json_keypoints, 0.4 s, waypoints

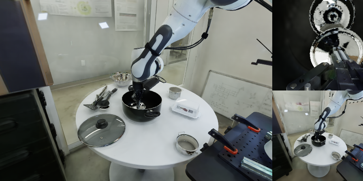R 632 147 59, -1 0 -100, -38 92 0, 2. Camera 45 569 520, 73 -51 -45, -56 -83 2
{"arm": {"points": [633.4, 146.8, 178.8, 636.4, 136.6, 58.8, 627.9, 156.9, 58.9]}}

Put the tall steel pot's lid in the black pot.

{"arm": {"points": [646.0, 147.5, 149.6, 648.9, 138.9, 29.5, 641.2, 157.4, 29.7]}}
